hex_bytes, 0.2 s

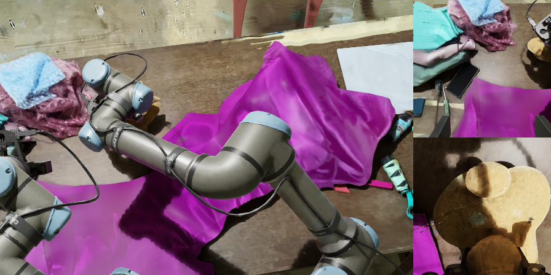R -227 1624 967, 20 97 16, -65 0 76, 46. L -430 1275 605, -13 87 48, 98 3 20, 87. Camera 1720, 0 88 48, 100 0 0

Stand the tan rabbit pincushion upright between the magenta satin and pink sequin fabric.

84B82F8177F28077D7EEA80080080080080080000B
